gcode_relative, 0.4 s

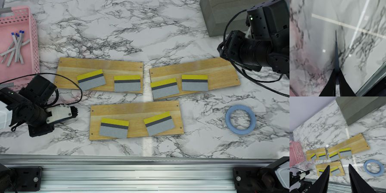R 323 -236 252, 48 23 -84, -23 -90 -38, 42. L 177 295 18, 1 -1 -100, -96 -27 -1, 9. Camera 8 -10 849, 30 -1 -95, 0 -100 1

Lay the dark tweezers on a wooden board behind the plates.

T1 G91 G1 X0.0 Y0.0 Z0.0 A0.0 B0.0 C0.0 S42.3
T2 G91 G1 X13.3 Y-36.7 Z52.2 A-3.2 B-5.4 C-1.4 S0.0
